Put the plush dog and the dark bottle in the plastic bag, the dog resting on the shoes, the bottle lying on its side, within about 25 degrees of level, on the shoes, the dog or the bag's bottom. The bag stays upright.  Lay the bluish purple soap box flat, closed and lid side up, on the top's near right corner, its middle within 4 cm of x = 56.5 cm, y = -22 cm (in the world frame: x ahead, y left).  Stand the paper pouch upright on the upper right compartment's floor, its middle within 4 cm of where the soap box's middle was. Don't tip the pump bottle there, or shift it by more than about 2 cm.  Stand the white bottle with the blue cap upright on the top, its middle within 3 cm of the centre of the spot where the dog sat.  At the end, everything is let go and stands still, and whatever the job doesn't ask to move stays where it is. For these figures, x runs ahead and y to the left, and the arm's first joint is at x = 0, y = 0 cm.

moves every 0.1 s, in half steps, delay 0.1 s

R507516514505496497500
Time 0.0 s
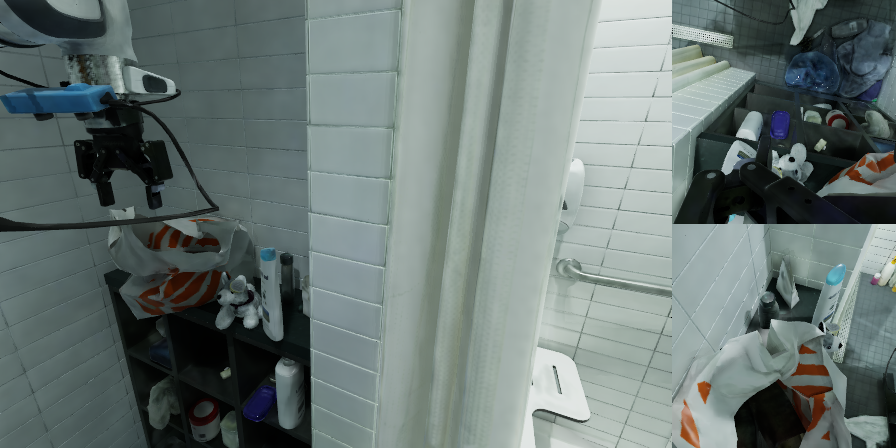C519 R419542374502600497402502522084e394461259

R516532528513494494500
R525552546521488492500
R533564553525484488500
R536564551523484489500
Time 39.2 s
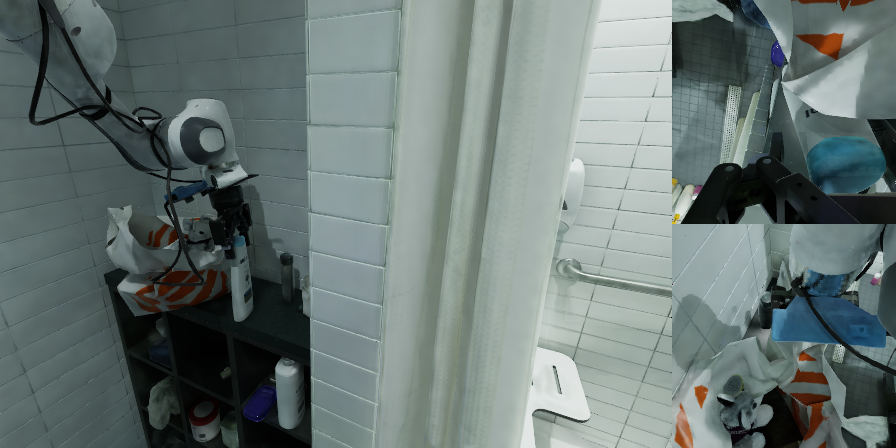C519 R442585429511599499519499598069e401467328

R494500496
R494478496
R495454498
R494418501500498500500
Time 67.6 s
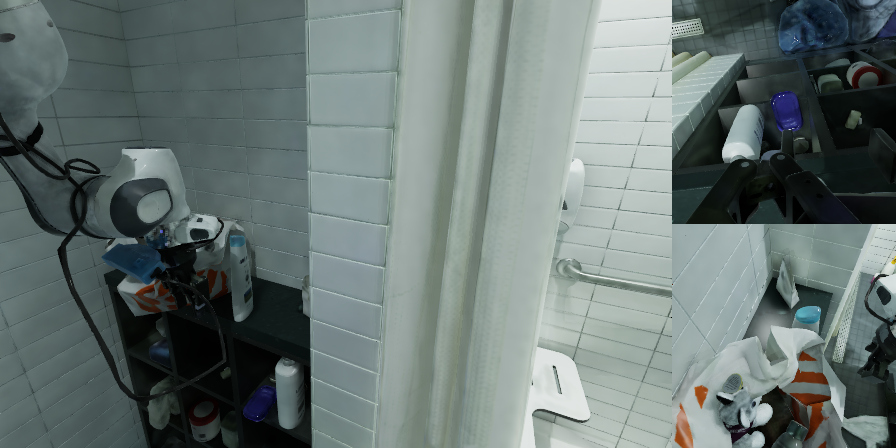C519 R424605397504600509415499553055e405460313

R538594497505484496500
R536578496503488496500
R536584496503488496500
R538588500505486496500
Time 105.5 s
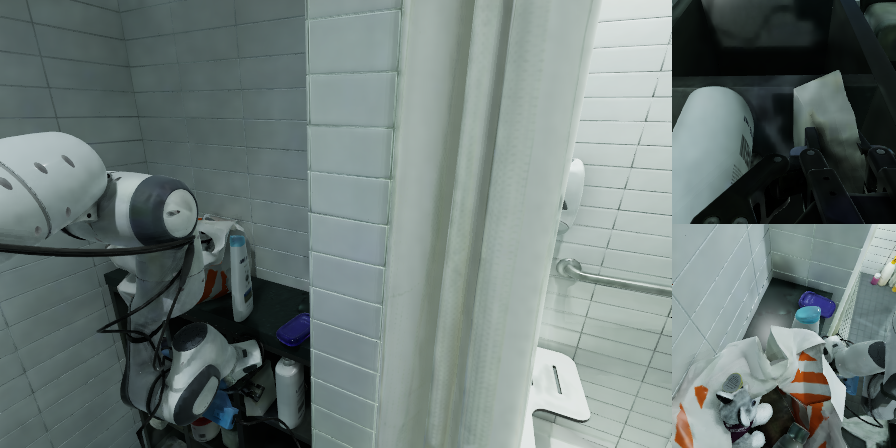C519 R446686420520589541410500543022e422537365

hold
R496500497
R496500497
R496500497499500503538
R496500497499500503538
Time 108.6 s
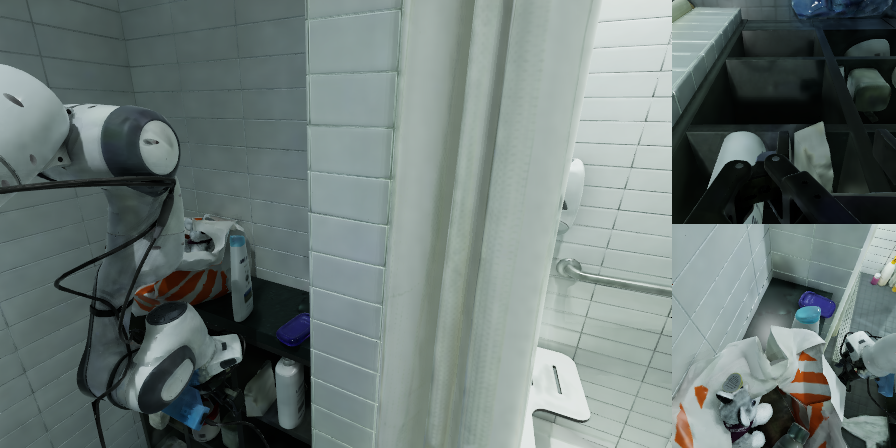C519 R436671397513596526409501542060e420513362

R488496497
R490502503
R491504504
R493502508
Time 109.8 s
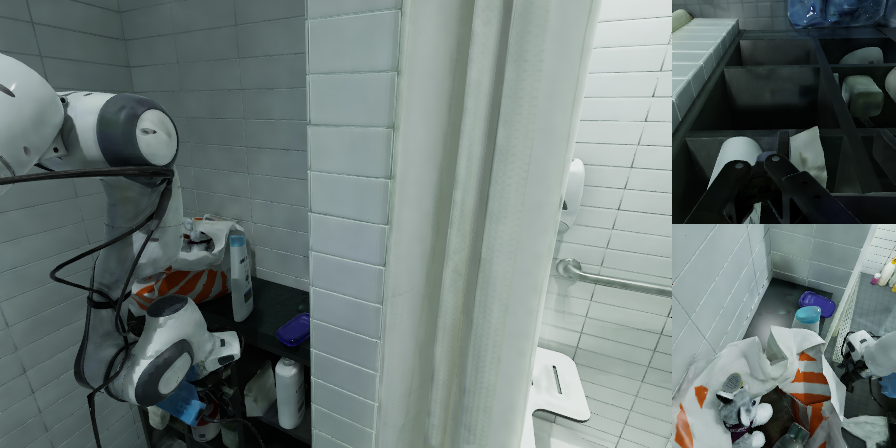C519 R434669397511597523410500543060e420510361

R500504500
R502504499
R502504499
R502504499
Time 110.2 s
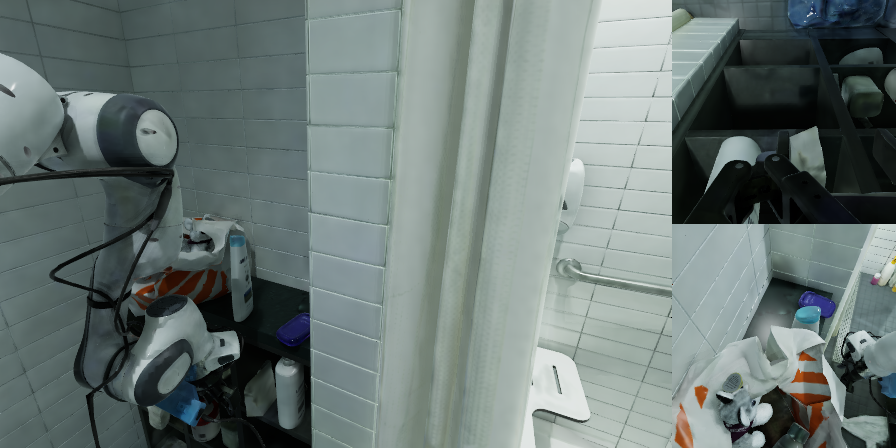C519 R434669397511597523409500542060e420510361

R500504500
hold
hold
hold
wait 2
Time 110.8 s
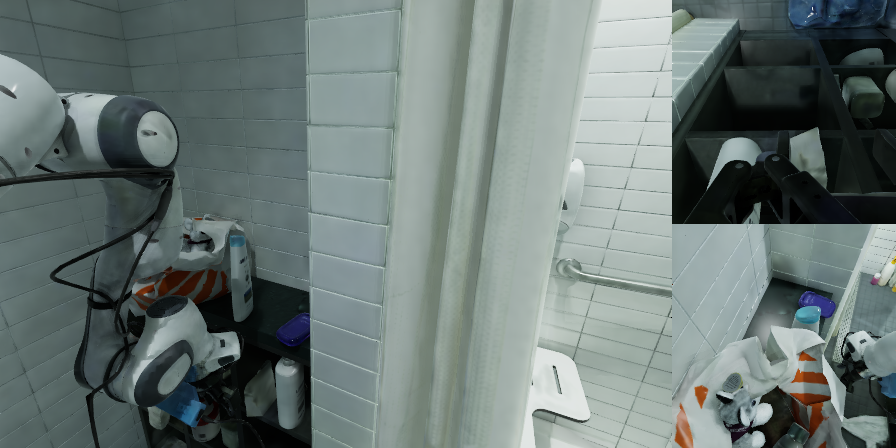C519 R434670396511597523409500542060e420511361

hold
hold
hold
hold
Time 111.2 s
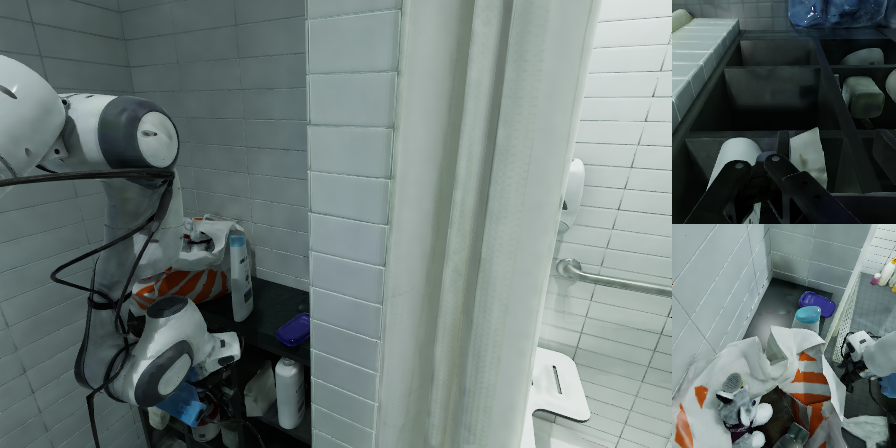C519 R434670397511597523409500542060e420511361

hold
hold
hold
hold
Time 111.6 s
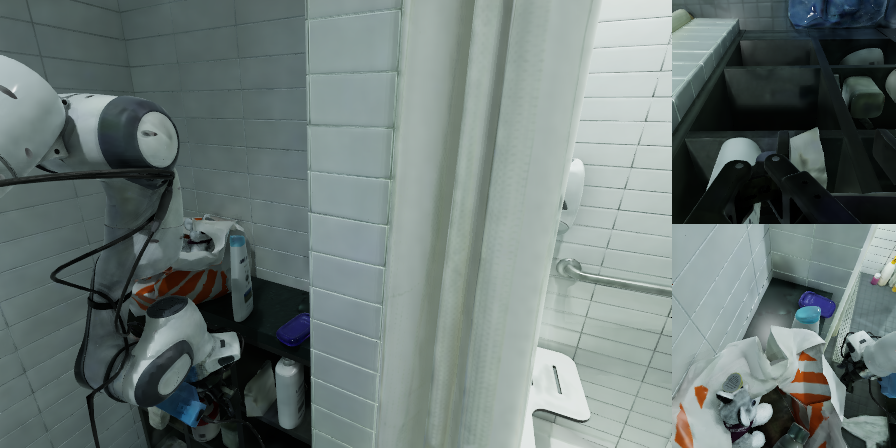C519 R434670397511597523409500542060e420511361

hold
hold
hold
hold
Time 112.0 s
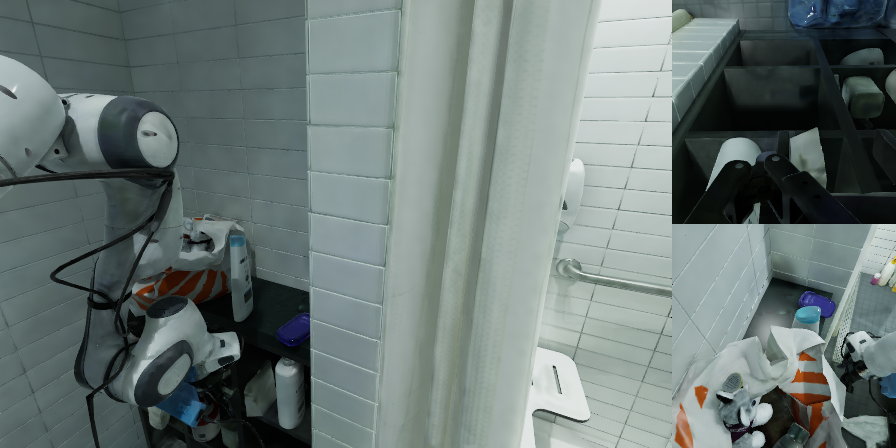C519 R434670397511597523409500542060e420511361

done
